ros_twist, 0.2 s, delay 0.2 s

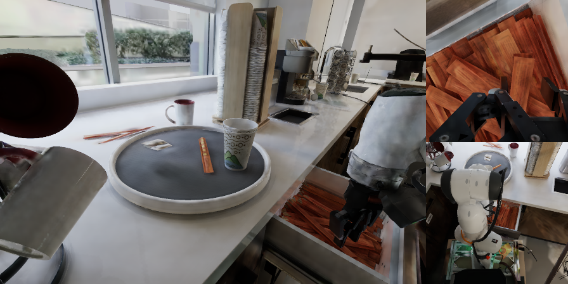R 301 -5 120, 0 0 -100, 66 75 0, 45. Camera 430 458 515, 41 -81 -41, -88 -46 4

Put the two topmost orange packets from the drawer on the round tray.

twist: {linear: {x: -0.001, y: -0.002, z: -0.072}, angular: {x: 0.00, y: -0.01, z: -0.05}}
gripper: {position: 0.045}
